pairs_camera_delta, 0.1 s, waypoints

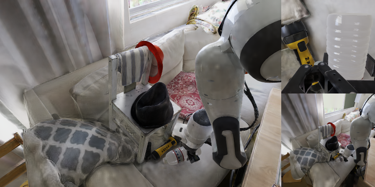R 226 298 802, 3 63 77, 31 73 -61, 65. Camera 842, -6 -73 -68

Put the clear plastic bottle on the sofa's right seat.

position x=+93 y=-97 z=+13 rotation rx=-0.7 ry=+11.7 rz=+9.6 grip=-40
